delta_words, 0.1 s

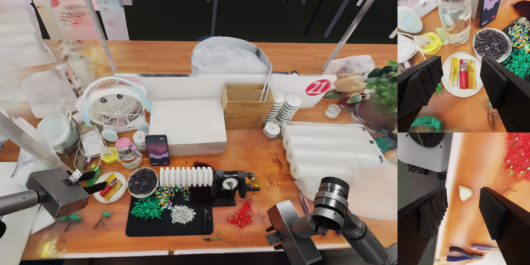R 267 697 75, 2 100 0, -30 1 95, 42. L -320 645 235, 40 76 52, 80 0 -60, 51. Camera 749, 3 83 56, 100 -3 0

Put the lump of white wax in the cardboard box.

R right 0 tipaway 0 open 1 L left 1 down 2 near 1 tipaway 0 close 1
